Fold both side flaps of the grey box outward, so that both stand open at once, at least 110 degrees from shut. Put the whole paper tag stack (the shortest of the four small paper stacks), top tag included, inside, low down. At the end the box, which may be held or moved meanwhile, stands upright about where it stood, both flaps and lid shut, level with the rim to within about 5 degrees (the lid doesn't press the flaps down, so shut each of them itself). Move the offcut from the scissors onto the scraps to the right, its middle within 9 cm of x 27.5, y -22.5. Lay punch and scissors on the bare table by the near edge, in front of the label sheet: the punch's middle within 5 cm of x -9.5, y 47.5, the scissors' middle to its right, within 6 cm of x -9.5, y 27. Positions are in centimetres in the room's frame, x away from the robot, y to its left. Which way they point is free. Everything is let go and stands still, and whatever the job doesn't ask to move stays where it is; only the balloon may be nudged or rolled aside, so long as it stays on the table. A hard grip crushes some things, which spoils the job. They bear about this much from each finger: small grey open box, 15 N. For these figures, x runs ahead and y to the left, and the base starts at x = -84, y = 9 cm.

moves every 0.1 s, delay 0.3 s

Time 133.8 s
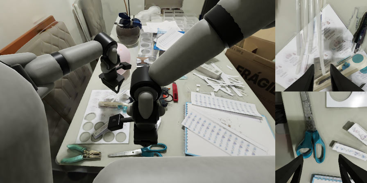C545 R509613304503600500503500600055e556499296 L475619367507600506577499436024e439545299

L504499506500498500500
L501500503e506493503
L502498502e503492502
L500494503
L501496502
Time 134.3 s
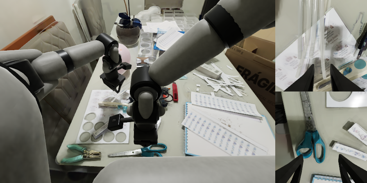C545 R509613304503600500503500600055e556499296 L476621369506600505578499438024e442543300

L501497502
L501497502
L501497502
hold
hold
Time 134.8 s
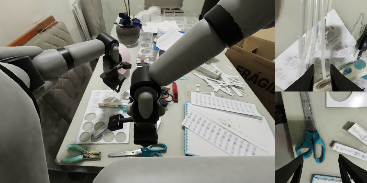C545 R509613304503600500503500600055e556499296 L476620369505600506578499438024e443542301

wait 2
L500509499499499501495
L501517499498499501495
L502520497498499501494
L502515497
L500513498e506497503
